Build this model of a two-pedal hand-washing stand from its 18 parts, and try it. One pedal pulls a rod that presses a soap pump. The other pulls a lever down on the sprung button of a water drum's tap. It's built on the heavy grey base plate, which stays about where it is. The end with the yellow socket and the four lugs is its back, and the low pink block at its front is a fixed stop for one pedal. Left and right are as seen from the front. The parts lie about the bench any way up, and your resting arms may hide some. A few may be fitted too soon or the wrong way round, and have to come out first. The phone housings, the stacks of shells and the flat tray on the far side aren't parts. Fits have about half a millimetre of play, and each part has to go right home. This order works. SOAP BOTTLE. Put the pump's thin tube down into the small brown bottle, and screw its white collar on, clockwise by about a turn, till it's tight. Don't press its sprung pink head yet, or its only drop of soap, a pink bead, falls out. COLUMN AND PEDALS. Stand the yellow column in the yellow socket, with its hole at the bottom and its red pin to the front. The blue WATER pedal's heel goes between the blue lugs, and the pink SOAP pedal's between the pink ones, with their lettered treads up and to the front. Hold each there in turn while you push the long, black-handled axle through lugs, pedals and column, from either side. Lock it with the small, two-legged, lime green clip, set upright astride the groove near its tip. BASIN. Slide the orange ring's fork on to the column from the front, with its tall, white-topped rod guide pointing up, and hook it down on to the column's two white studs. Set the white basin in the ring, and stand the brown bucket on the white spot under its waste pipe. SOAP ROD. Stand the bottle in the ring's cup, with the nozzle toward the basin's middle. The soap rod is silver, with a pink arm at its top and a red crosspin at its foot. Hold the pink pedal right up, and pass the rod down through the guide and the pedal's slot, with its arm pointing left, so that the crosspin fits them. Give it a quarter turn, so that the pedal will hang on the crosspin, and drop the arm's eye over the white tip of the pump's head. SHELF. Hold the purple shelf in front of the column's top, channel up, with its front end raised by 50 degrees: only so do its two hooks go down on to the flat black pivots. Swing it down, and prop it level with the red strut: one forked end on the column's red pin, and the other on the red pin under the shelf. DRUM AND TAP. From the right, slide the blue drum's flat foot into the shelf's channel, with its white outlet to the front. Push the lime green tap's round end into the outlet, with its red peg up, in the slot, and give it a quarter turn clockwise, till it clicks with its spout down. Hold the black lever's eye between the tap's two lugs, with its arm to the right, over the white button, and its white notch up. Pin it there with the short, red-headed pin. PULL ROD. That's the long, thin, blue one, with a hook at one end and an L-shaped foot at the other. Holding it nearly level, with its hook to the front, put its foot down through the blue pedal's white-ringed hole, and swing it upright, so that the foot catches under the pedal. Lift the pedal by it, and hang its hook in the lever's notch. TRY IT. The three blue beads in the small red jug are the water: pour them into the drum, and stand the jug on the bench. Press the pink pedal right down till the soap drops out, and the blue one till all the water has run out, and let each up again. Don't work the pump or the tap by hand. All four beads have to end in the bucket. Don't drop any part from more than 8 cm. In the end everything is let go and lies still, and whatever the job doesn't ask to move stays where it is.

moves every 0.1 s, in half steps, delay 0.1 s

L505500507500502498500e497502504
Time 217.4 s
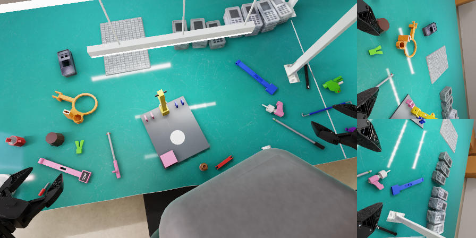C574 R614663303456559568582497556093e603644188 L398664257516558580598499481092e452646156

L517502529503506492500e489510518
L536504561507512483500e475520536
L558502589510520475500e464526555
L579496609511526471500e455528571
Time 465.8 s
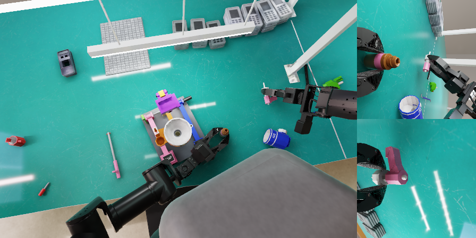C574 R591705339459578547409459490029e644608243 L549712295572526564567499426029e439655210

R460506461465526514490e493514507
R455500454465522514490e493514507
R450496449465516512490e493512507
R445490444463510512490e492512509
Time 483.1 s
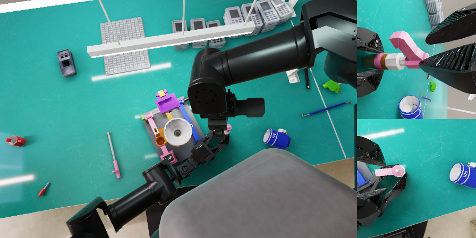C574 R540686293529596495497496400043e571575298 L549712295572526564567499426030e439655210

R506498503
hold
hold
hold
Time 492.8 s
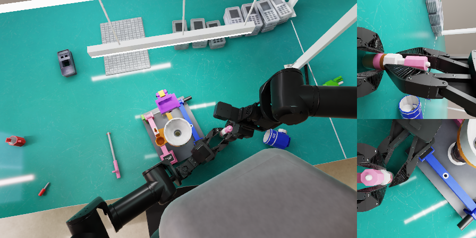C574 R546703293479598504524501597029e625600278 L549712295572526564567499426035e439655209

L503500496500502500506
R498500502500498498490 L496498489
L487494482
R496498501500500498490 L482492477
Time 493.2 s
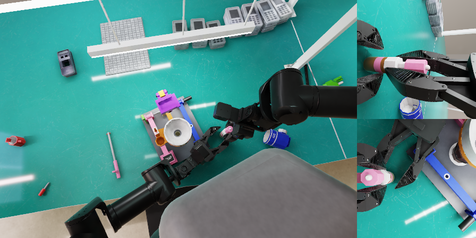C574 R546704293480598504523501597029e625600278 L547711295572526564567499426045e438655209

R497498504501502496490 L482492475
R497498504 L484494477
R498500502500492498490 L485492479
R500500500500486498490 L484490477
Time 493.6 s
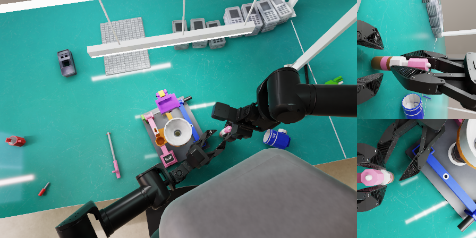C574 R545703293481598504523501597029e624600279 L543710291572526564567499426045e433653206

R500500498500484498490 L482490477
R500500498500484498490 L482492475
R500500498500486498490 L485492479
R500500498500486500490 L486492477
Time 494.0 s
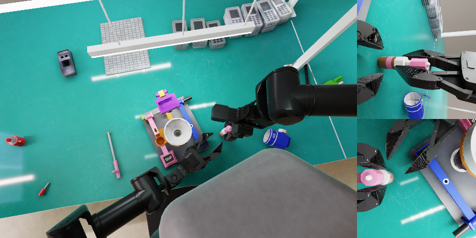C574 R545703294481598502513500599029e623599280 L539709288572526564567499426045e429651204

R500500498500484500490 L484490477
R500500498500484498490 L482492477
R500500498500486498490 L482492477
R498500498500486500490 L486492477
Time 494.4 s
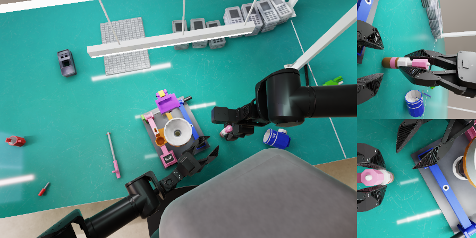C574 R546703293481598500502501600029e623598281 L535707284572526564567499426045e425649201

R498500500502492500518 L494494485
R500500500502498500518 L501496492
R500500498500500500516 L505498497
R500500498500500498507 L503498496
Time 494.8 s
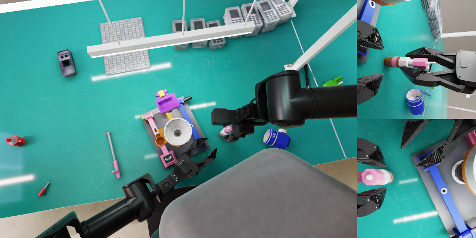C574 R545703293481598500498500600039e623597281 L533707282572526564567499426045e423648200

L503498496
L503498496
hold
hold
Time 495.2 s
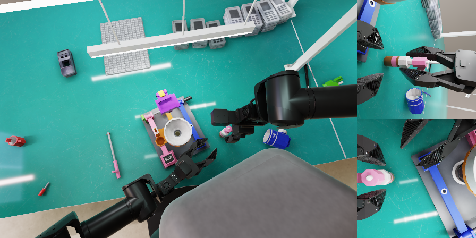C574 R545703293481598500498500600046e622597281 L533706282572526564567499425045e423648200

hold
hold
R504488501
R506476501
